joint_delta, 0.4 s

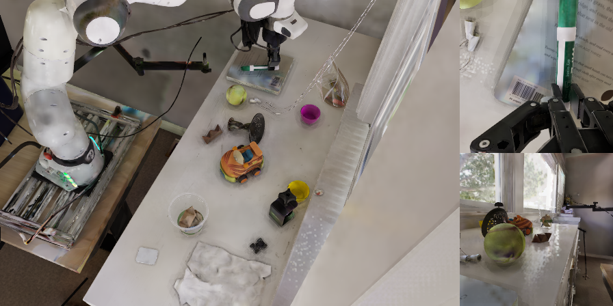R joints 45 21 -3 -96 -1 117 21, 492 438 49, 0 -2 -100, -38 92 -2, 16. Camera 679 -485 1009, -18 50 -85, 94 33 0

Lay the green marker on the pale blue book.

R498515505501512522498484
